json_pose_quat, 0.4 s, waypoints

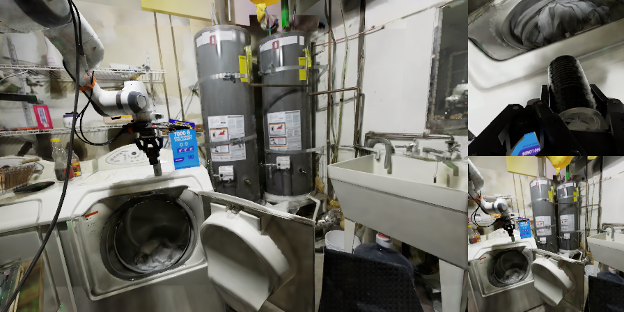R 544 492 135, 18 17 -97, -69 72 0, 42. Camera 185 -467 256, 68 71 -16, 71 -70 -7
{"arm": {"position": [0.544, 0.492, 0.135], "rotation": [0.116, -0.370, 0.921, 0.046], "gripper": 0.042}}

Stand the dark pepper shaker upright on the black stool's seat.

{"arm": {"position": [0.657, 0.284, 0.129], "rotation": [0.120, -0.205, 0.971, 0.023], "gripper": 0.002}}
